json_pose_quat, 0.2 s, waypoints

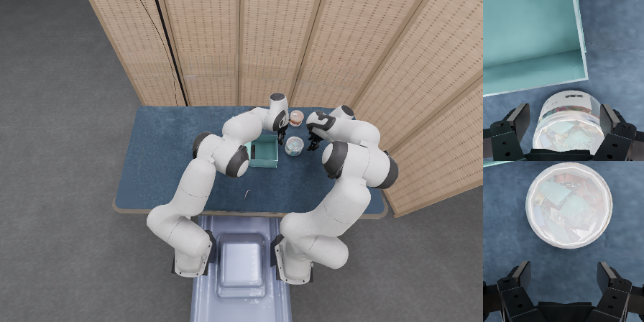R 573 -349 102, 3 26 -96, 98 -20 -2, 65. L 601 -196 99, -7 -24 -97, 98 -20 -3, 65. Camera -144 12 1230, 46 2 -89, 6 -100 1
{"right": {"position": [0.573, -0.349, 0.102], "rotation": [0.093, -0.768, -0.627, -0.096], "gripper": 0.065}, "left": {"position": [0.601, -0.196, 0.099], "rotation": [0.070, 0.766, 0.630, -0.105], "gripper": 0.065}}

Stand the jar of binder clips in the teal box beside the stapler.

{"right": {"position": [0.578, -0.345, 0.077], "rotation": [0.082, -0.767, -0.628, -0.099]}, "left": {"position": [0.605, -0.207, 0.073], "rotation": [0.081, 0.766, 0.629, -0.103]}}
